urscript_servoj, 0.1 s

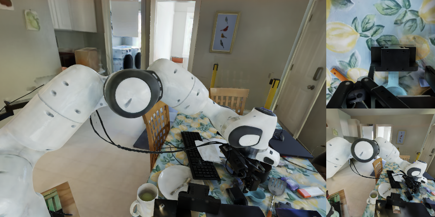R joints -7 47 -20 -81 17 125 3, 677 -274 101, 0 0 -100, 55 84 0, 72. Camera 91 -407 655, 61 67 -41, 76 -65 6
servoj([-0.1232, 0.8127, -0.3479, -1.4060, 0.3022, 2.1738, 0.0543])
rq_move(36)

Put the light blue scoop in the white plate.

servoj([-0.1217, 0.8059, -0.3475, -1.4187, 0.2986, 2.1798, 0.0523])
rq_move(33)
